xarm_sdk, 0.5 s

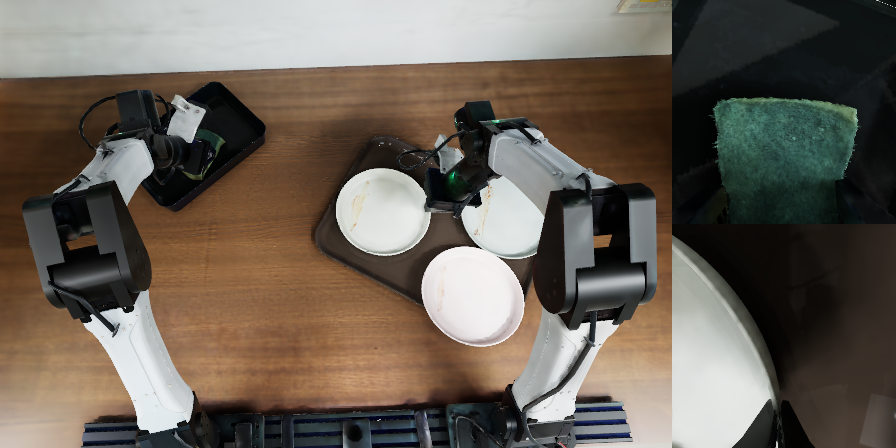R 391 -166 26, -2 32 -95, 1 -95 -32, 3. L 542 292 17, 50 -25 -83, -41 -91 3, 45. Camera 70 26 790, 36 -1 -93, -4 -100 0
right.set_servo_cartesian([391.0, -166.3, 26.3, -161.6, 1.1, 1.2])
right.set_gripper_position(29)
left.set_servo_cartesian([541.9, 292.0, 16.6, 178.2, -33.8, -23.1])
left.set_gripper_position(401)

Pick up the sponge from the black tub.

right.set_servo_cartesian([391.1, -166.4, 24.1, -161.4, 1.1, 1.2])
right.set_gripper_position(0)
left.set_servo_cartesian([543.5, 293.1, 51.3, 178.6, -33.4, -22.3])
left.set_gripper_position(0)
